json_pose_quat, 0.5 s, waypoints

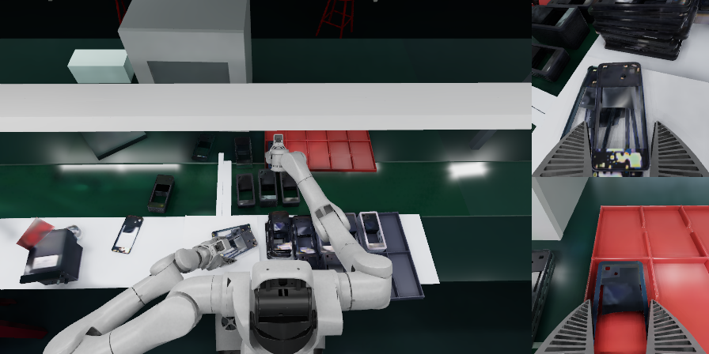R 750 -39 27, 64 -1 -77, -2 -100 0, 76. L 271 173 36, 41 -37 -83, -87 -43 -24, 90. Camera -172 48 1279, 53 -2 -85, -2 -100 1
{"right": {"position": [0.750, -0.039, 0.027], "rotation": [0.003, 0.940, -0.009, 0.341], "gripper": 0.076}, "left": {"position": [0.271, 0.173, 0.036], "rotation": [0.041, 0.796, -0.532, 0.287], "gripper": 0.090}}

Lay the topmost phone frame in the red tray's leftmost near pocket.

{"right": {"rotation": [0.001, 0.940, -0.009, 0.340], "gripper": 0.065}, "left": {"position": [0.271, 0.172, 0.036], "rotation": [0.042, 0.796, -0.531, 0.287], "gripper": 0.091}}
